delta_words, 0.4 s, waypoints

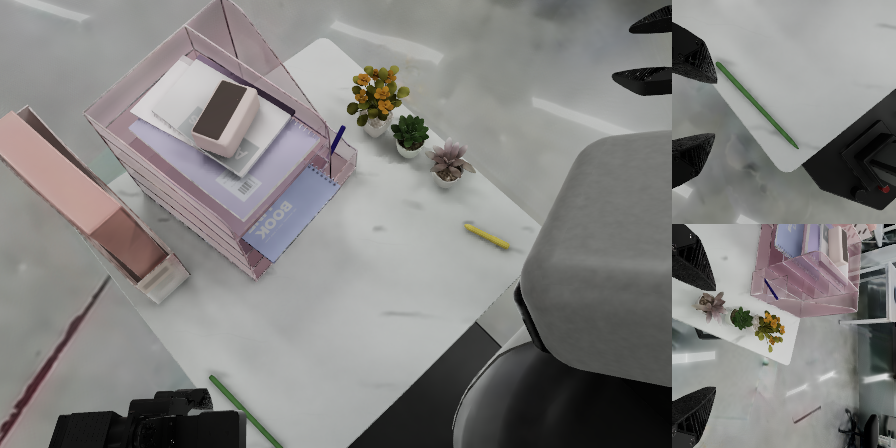R 411 608 524, -73 57 37, 45 0 89, 92. L -188 811 14, 20 98 5, 3 5 -100, 51. Camera 970, 0 92 38, 100 0 0

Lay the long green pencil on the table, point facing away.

L right 11 down 40 away 13 tipnear 5 cw 21 tipright 5 close 11
